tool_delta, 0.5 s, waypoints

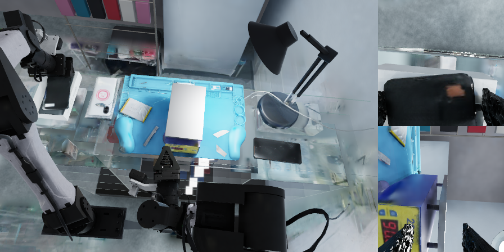R -12 617 195, -6 7 100, -1 -100 7, 45. L -386 666 486, -1 94 35, 100 0 4, 82. Camera 714, 7 91 41, 100 -8 0

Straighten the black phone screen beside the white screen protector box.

R501500500501500500501 L493495493500498501492
